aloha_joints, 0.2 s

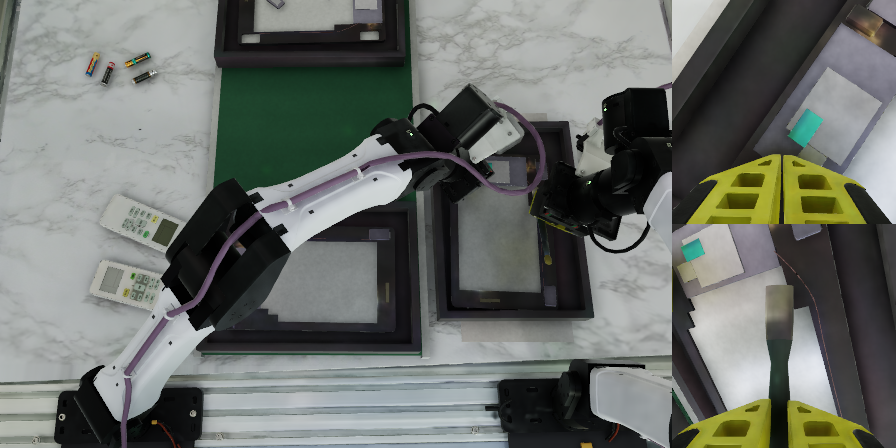R joints -2 78 54 -58 -15 19, 248 -272 91, 14 25 -96, -35 -89 -29, 8. L joints -53 139 114 -30 3 5, 347 -190 36, 29 -49 -82, -87 -50 0, 0. Camera -1 -2 856, 30 2 -95, -2 -100 -3
[-0.927, 2.432, 1.983, -0.522, 0.056, 0.092, 0.00, -0.026, 1.363, 0.936, -1.008, -0.270, 0.335, 0.09]

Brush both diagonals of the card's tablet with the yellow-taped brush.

[-0.928, 2.438, 1.978, -0.515, 0.044, 0.089, 0.00, -0.032, 1.369, 0.910, -0.982, -0.283, 0.327, 0.00]
